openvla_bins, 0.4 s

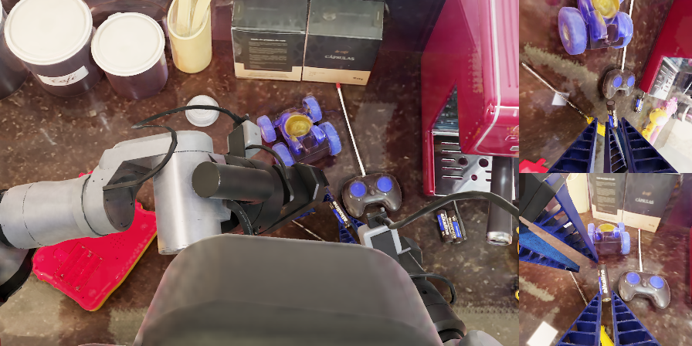R 125 73 892, -35 -60 72, 92 -38 14, 15. L 83 42 875, 55 4 83, 73 -50 -46, 32. Camera 931, 0 -34 -94

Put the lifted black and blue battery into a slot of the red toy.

128 128 128 128 128 128 0 131 128 128 128 130 127 79
